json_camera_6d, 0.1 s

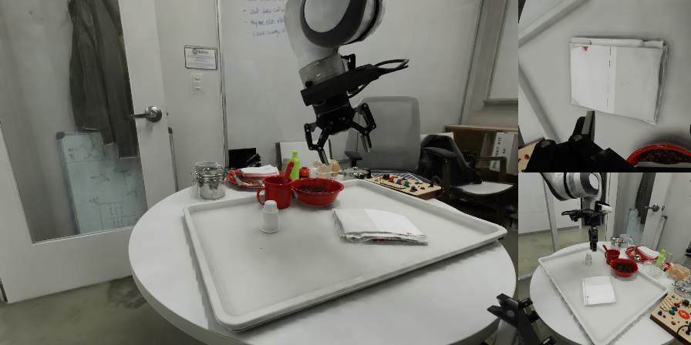R 197 -32 565, 35 91 20, -93 32 18, 84. Camera 297, -1 -97 -25
{"arm": {"position": [0.197, -0.032, 0.565], "rotation": [-0.102, 0.251, -0.963, -0.930, 0.318, 0.182], "gripper": 0.084}}

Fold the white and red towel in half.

{"done": true}
